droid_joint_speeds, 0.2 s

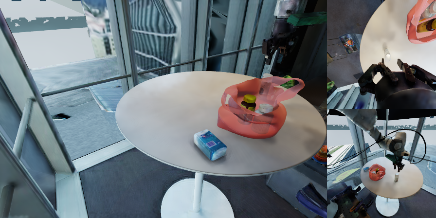R joints -20 22 2 -109 -4 132 7, 602 -199 181, 1 -2 -100, 36 93 -2, 53. Camera 266 549 375, 75 -43 -51, -53 -85 -5

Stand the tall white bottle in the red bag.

[-0.03, 0.06, -0.01, 0.04, 0.04, 0.04, -0.07, 0.39]
